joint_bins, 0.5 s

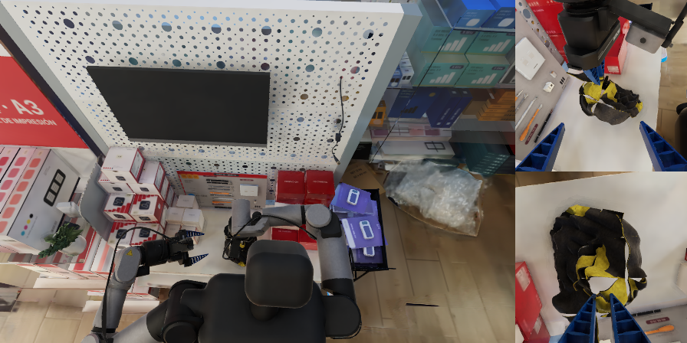R joints -99 -20 81 -90 96 -76 11, 319 113 164, 9 9 -99, 11 99 10, 14. L joints 31 56 32 -126 -59 -68 -7, 250 244 248, 37 -79 -49, -93 -30 -22, 76. Camera -82 10 1336, 53 3 -85, 6 -100 0

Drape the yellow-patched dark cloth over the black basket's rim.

136 139 145 143 151 144 124 0 128 128 128 128 128 128 128 194
